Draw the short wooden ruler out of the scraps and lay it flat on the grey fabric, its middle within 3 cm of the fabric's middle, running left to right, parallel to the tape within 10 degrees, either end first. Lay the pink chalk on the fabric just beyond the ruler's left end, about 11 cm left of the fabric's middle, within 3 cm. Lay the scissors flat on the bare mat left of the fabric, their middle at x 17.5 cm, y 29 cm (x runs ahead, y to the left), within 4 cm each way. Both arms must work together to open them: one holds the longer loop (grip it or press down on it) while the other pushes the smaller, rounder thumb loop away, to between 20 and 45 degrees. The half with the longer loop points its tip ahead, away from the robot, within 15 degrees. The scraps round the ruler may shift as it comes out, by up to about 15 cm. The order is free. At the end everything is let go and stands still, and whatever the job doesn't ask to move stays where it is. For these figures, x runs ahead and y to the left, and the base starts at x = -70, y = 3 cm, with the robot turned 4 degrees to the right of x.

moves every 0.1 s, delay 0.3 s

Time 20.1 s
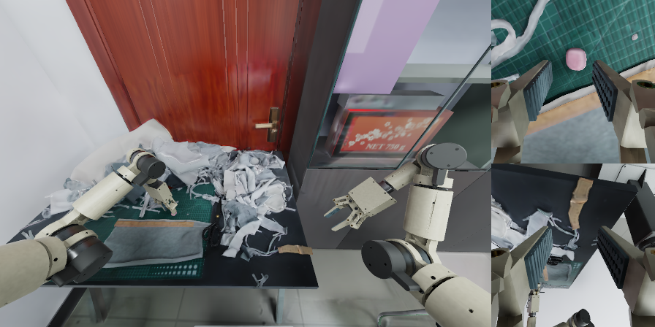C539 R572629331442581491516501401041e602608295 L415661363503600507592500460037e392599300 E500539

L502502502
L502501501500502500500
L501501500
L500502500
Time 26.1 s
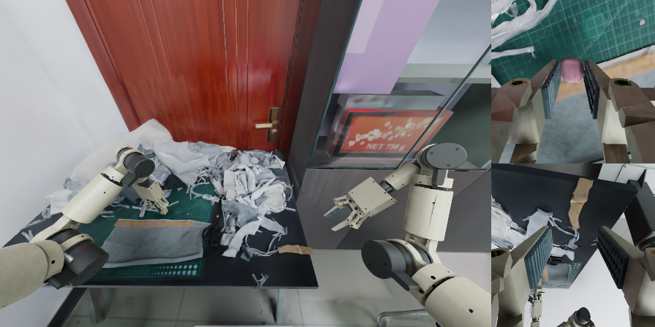C539 R572629331442581491516501401041e602608295 L410656358502600507595500469021e388601298 E500539

L485506493500497499490e484508493
L471511486500494498490e469514486
L460513479500493498490e457517478
L454513471500494500490e451516472
L454510465500495501490e449513468
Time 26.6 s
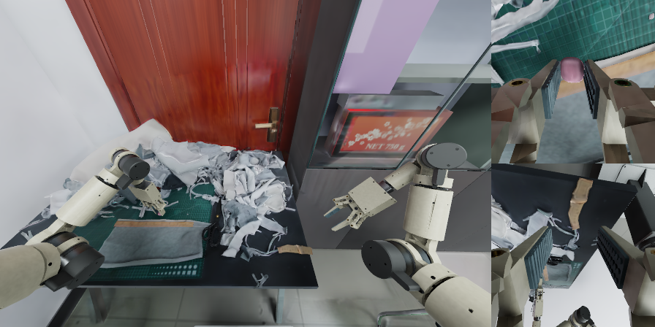C539 R572629331442581491516501401041e602608295 L406657356503600507596499472021e383603295 E500539

L458507462500496501490e452507467
L465504463500498502490e458502470
L474501469e469499477
L485500481499500501504e482498487
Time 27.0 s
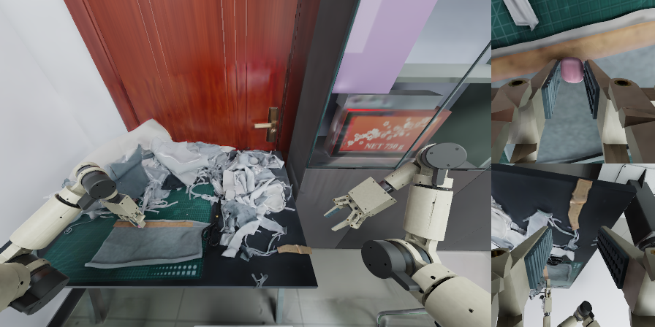C539 R572629331442581491516501401041e602608295 L388661343503600508598498481021e364609284 E500539

L494501493499500501490e494498496
L499500499499500501493
L500500499500500500493
L500500500500500500493
